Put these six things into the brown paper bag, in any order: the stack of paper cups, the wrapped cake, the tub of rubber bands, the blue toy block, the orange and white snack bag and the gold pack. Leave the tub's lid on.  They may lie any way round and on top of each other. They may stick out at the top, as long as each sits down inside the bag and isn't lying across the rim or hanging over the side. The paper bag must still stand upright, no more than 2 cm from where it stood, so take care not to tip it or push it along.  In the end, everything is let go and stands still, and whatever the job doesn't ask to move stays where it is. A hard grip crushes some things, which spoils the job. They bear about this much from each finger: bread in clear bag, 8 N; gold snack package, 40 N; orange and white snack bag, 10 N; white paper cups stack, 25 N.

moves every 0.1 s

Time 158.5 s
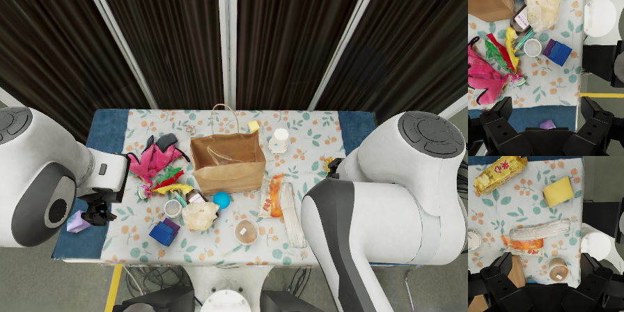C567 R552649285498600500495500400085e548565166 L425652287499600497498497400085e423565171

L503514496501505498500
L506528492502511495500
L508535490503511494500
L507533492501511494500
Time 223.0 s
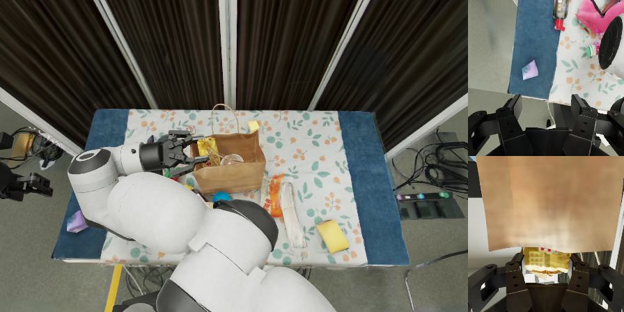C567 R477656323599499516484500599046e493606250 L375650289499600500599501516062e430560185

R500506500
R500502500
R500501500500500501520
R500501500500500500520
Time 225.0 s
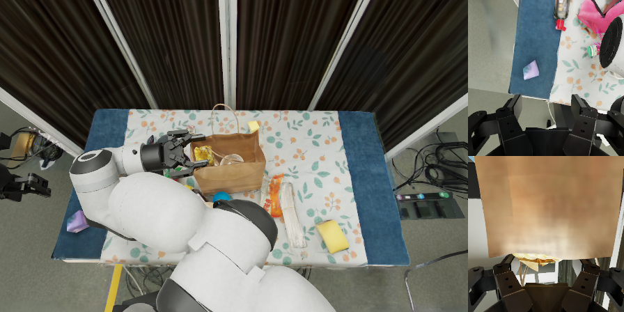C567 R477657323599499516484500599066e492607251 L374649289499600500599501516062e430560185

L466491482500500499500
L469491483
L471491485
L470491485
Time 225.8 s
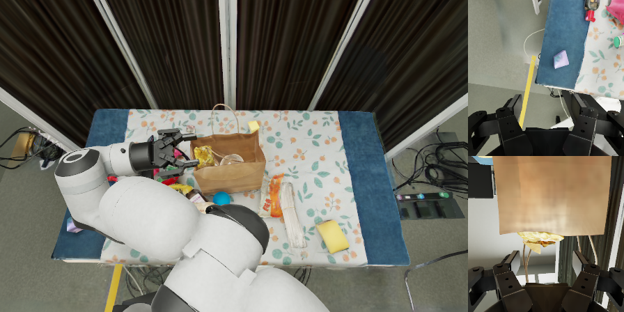C567 R471654322599500516484500599066e490609249 L348643275500600501599500516062e428560187

R498479492499508509519 L495499498
R511477490498512514515 L502501501
R518480489499513515507
R522486488500513515500
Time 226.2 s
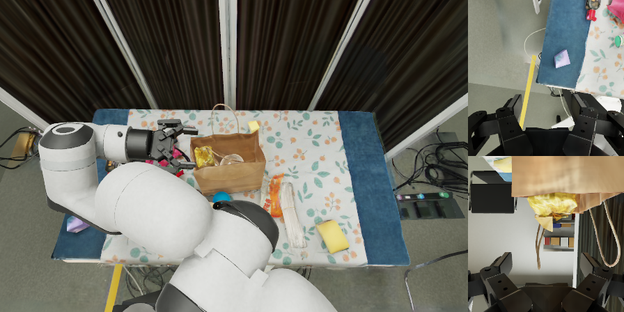C567 R475644318598519499501500600085e494603250 L347643275500600500599500516062e427559188

R522488488501512515500
R521487486502512515500
R522489486502512514500
R524494487503512514500
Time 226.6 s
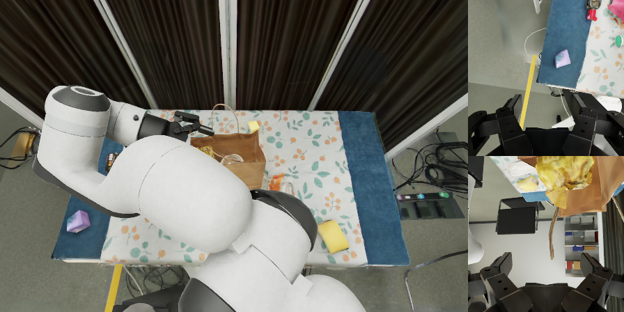C567 R483639313592537484517499599085e504592250 L347643275500600500599500516062e427559187

R524497487504512514500
R525497485505512514500
R525499485505512514500
R524504485506512514500
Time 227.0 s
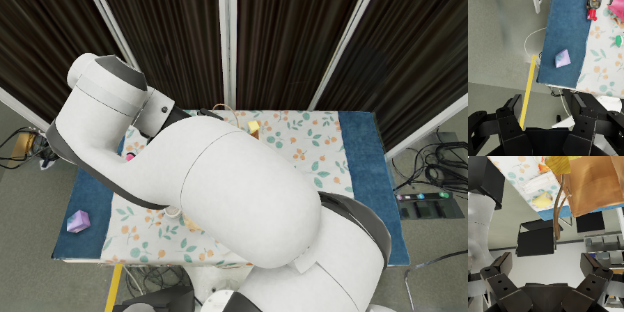C567 R493637308579555472534498594085e518578246 L347643275500600500599500516062e427559187

R523507486507513513500
R520512487507513512500
R518515488508512512500
R515519490509512512500
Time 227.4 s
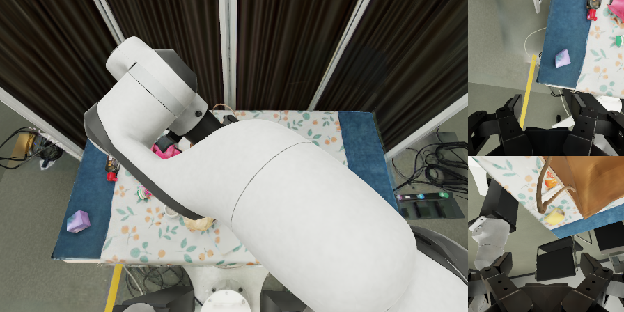C567 R502641304560573466554495584085e531567235 L347643275500600500599500516062e427559187

R514520490509512512500
R512522491509512512500
R512524493510513511500
R511525493511513510500
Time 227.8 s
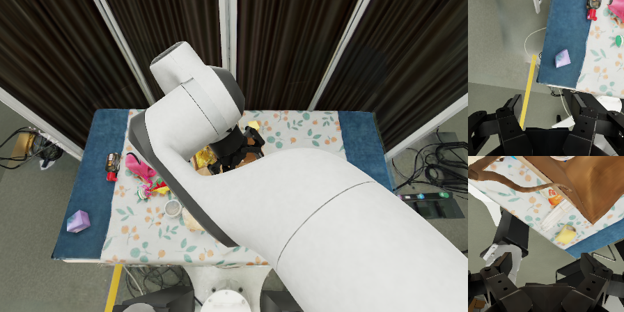C567 R507650301541585468569494572085e537561222 L347643275500600500599500516062e427559187

R509525493512512509500
R508526494512512509500
R508526494512513509500
R509527495512513508500
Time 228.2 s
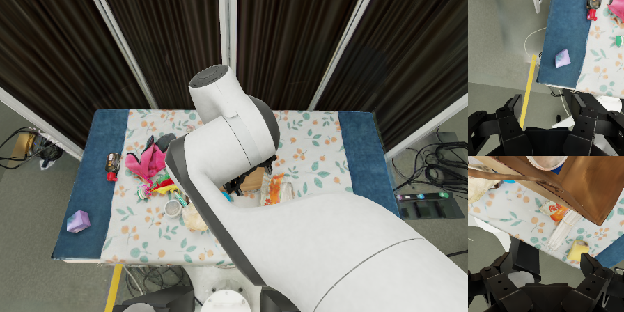C567 R510660299526594477582492557085e541558211 L347643275500600500599500516062e427559187

R509528495513513507500
R507528495513513506500
R507528496514512506500
R507528496514512506500
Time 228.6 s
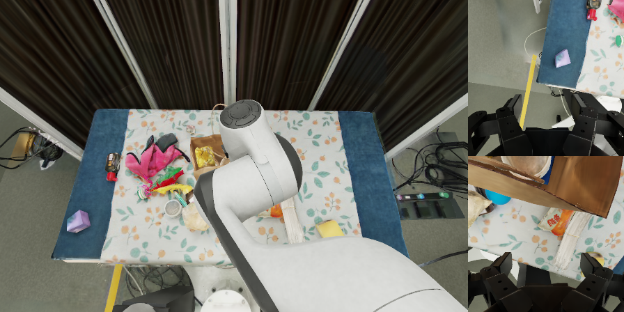C567 R513672297515599492591489540085e543557202 L347643275500600500599500516062e427559187

R507528496514513505500
R508528496514513504500
R507527498514513503500
R508528497515513502500
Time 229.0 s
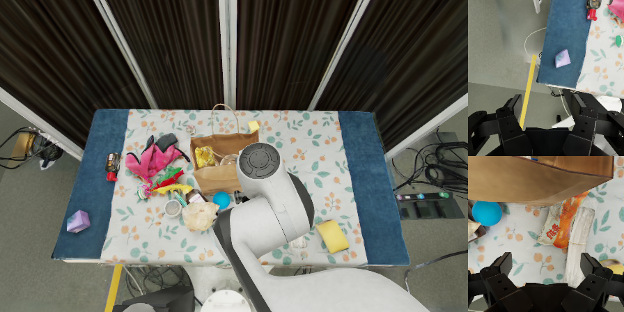C567 R516683296510599509597488519085e543557197 L347643275500600500599500516062e427559187

R508527497515513502500
R505515498509507501500
R505513499508506500500
R504512502508509500500
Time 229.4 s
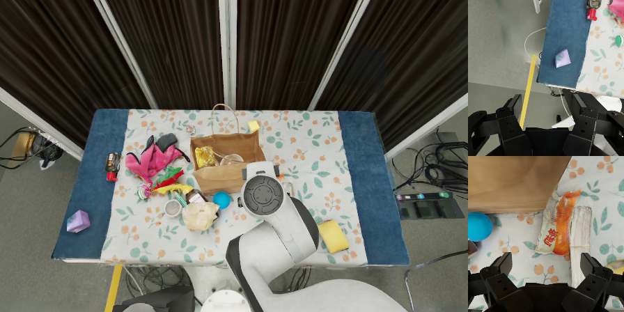C567 R518690295511597522599488505085e541558197 L347643275500600500599500516062e427559187

R505518499509508500500
R503513498505504500500
R503506502505504500500
R503506501505505500500
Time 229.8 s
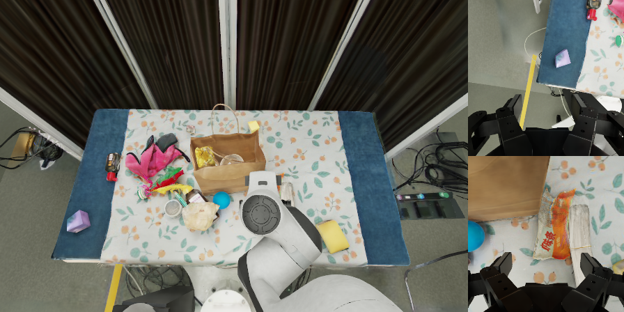C567 R519694295513595528599487498085e538558199 L347643275500600500599500516062e427559187

R503509499505504500500
R503508499504504500500
R502506501504504500500
R501506501504503500500
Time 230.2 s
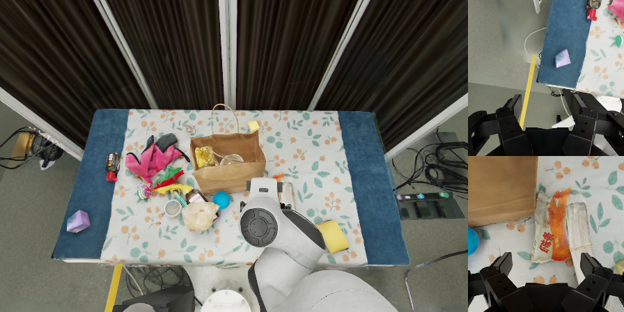C567 R521698294515593533599487491085e534558202 L347643275500600500599500516062e427559187

R502507500504503500500
R502504500502503500500
Re501500503
R499498502
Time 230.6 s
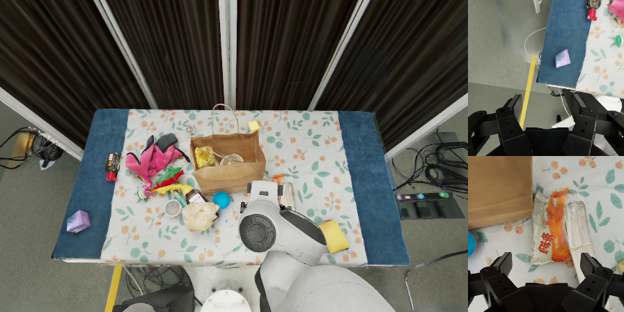C567 R521699294516592535598487488085e532559203 L347643275500600500599500516062e427559187

hold
hold
hold
hold
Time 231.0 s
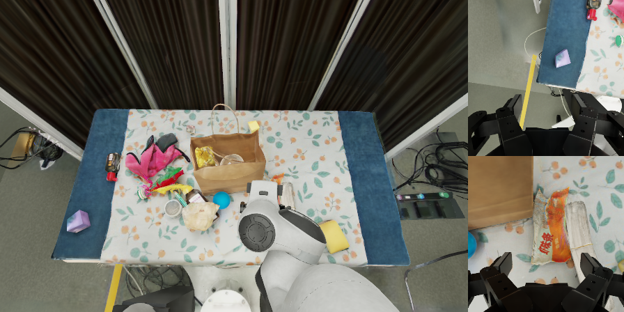C567 R521699294516592535598487488085e533559203 L347643275500600500599500516062e427559187

R504513507501500500485
R507527513501499500485
R506530514501499501489e569505575
R505533518e627519588
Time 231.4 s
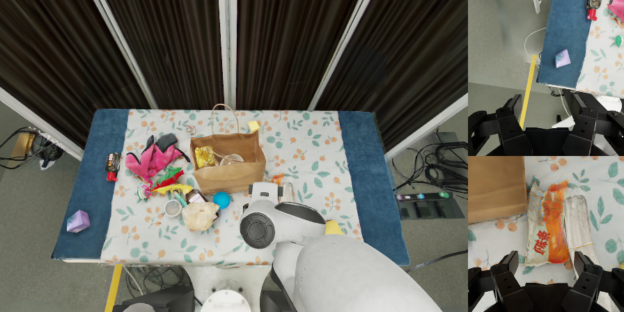C567 R523706294518593533598485489070e535559214 L347643275500600500599500516062e427559187

R504532527504500502500e636531585
R505531534506501502500e615542573
R507535529505501502500e577545559
R503529515e535532537
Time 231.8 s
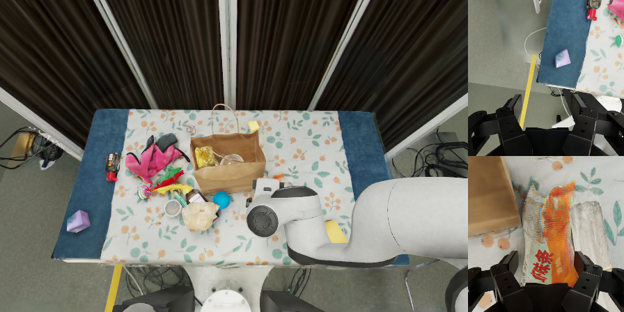C567 R526719302517592535598487487070e575573240 L347643275500600500599500516062e427559187

R501514508
R499502505
R499503500
R500502499500500500484
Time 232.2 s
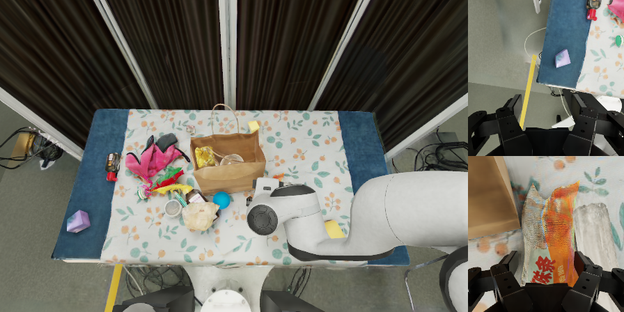C567 R526722304516592536598487488070e577576244 L347643275500600500599500516062e427559187

R500501500500500500484
R499501500500500500488
hold
hold
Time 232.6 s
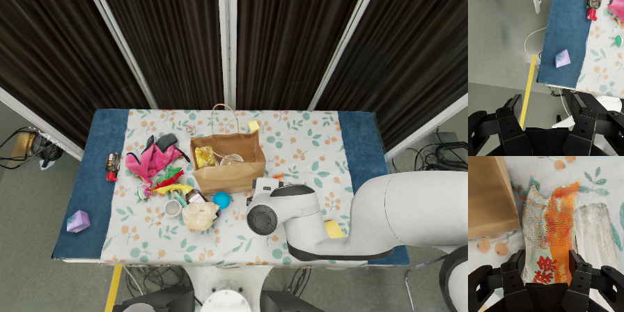C567 R526722304517592536598487488054e577576244 L347643275500600500599500516062e427559187

hold
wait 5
R500488500
R500477500
R501468499
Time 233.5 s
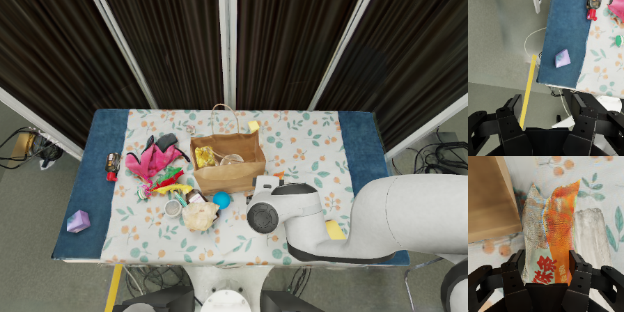C567 R526717305516592536598487488054e574572240 L347643275500600500599500516062e427559187

R501469498
R501483497
R501494499
R501502498
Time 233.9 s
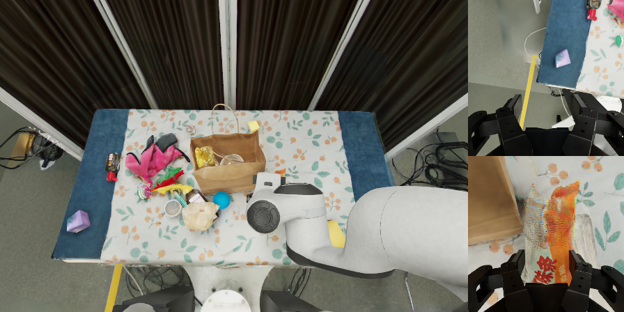C567 R526711304517592536598487488054e566566233 L347643275500600500599500516062e427559187

hold
R501499501
hold
hold
